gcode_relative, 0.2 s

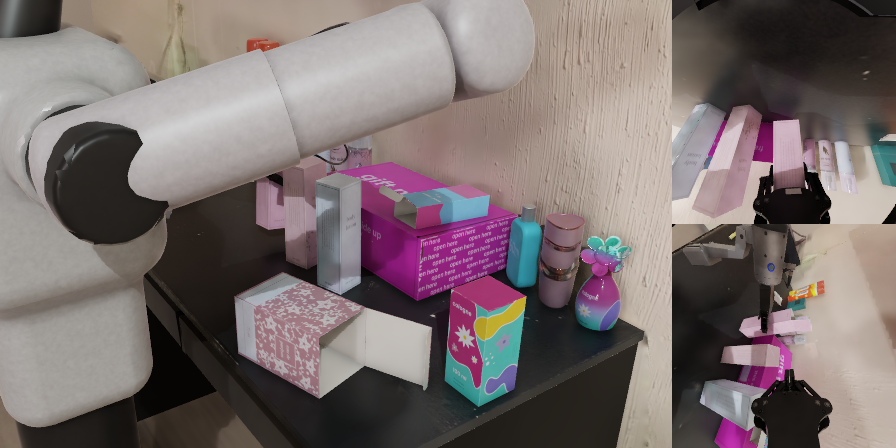R 423 190 249, 53 74 -42, 46 17 87, 0. L 444 347 123, 79 -17 -58, 10 98 -14, 51. Camera -118 -704 559, 51 76 -41, 83 -56 0

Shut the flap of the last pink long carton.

T1 G91 G1 X0.7 Y4.6 Z-1.7 A0.2 B1.8 C0.4 S0.0
T2 G91 G1 X-0.6 Y-2.0 Z-0.8 A1.5 B-1.3 C-1.2 S39.8
